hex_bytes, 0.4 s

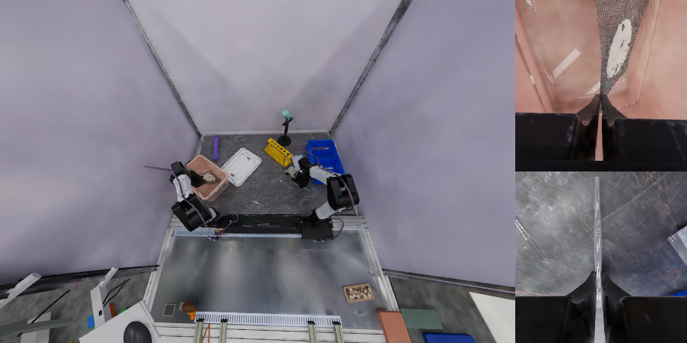R 266 938 405, -17 98 11, 53 0 85, 6. L -383 842 403, 3 89 45, 59 -38 71, 2. Camera 955, -3 87 49, 100 4 0

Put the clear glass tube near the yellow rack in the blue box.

7FC801802800800800FFF800800800800800800FFF
